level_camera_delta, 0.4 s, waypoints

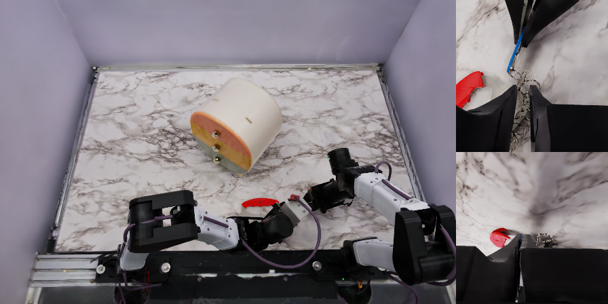R 227 934 342, -32 94 8, 32 19 -93, 3. L 174 938 303, 66 49 56, 62 7 -78, 17. Camera 965, 0 87 49, 100 0 0

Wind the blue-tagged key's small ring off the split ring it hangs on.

R504501501500499500497 L500500500500500500501
